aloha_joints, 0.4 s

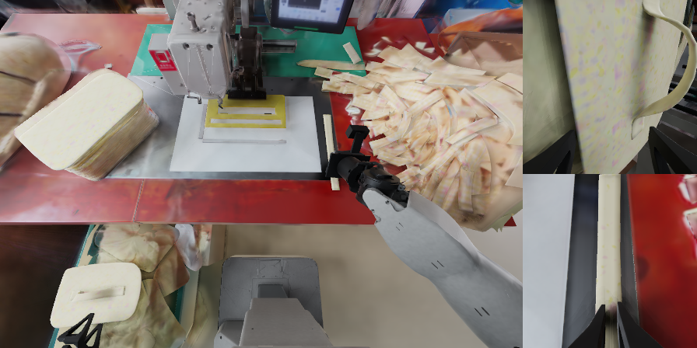R joints 2 -36 31 114 -64 -32 -48, 508 -164 16, 70 5 -71, -1 -100 -8, 10. L joints -51 8 38 -78 94 37 14, 11 583 -204, 71 5 -70, 70 4 72, 58. Camera 261 54 516, 35 0 -94, 1 -100 0
[-0.891, 0.143, 0.663, -1.363, 1.636, 0.647, 0.249, 0.64, 0.043, -0.622, 0.544, 1.981, -1.109, -0.554, -0.835, 0.11]

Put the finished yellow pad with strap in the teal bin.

[-0.929, 0.101, 0.716, -1.371, 1.593, 0.695, 0.318, 0.66, 0.177, -0.617, 0.504, 2.064, -1.047, -0.563, -0.842, 0.11]
